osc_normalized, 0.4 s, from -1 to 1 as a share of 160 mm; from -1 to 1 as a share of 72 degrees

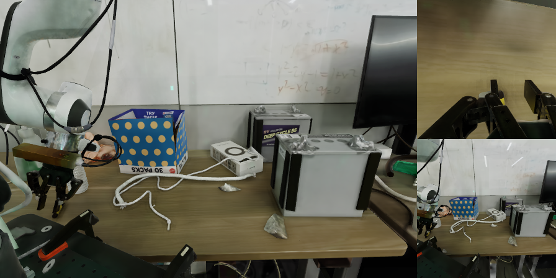R 251 377 48, -39 10 -92, -46 84 29, 37. Camera -3 -250 425, 84 42 -34, 44 -90 -1

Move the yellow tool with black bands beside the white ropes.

[0.156, 0.127, 0.000, 0.134, -0.113, 0.086, 0.16]
